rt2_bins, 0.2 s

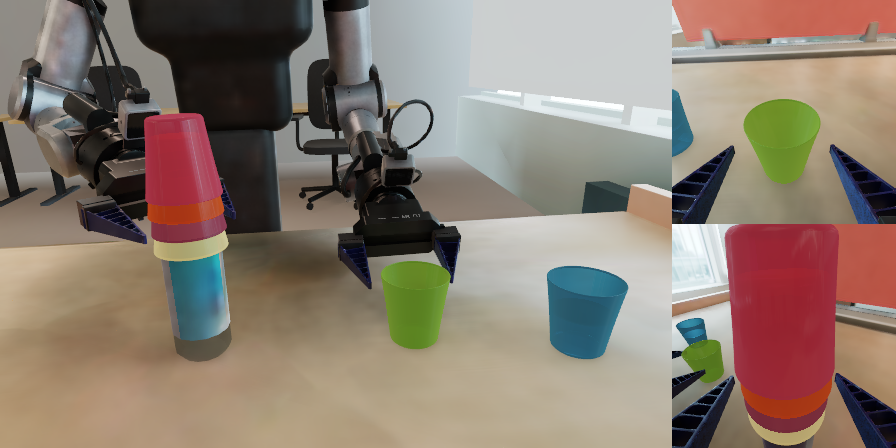R 466 -9 157, 78 61 -14, 62 -78 -1, 102. L 449 241 66, 98 -3 -20, -3 -100 -2, 98. Camera 965 109 311, -95 8 -31, 10 99 -3

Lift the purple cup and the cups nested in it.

0 128 128 128 128 128 128 1 125 128 130 128 128 128 12
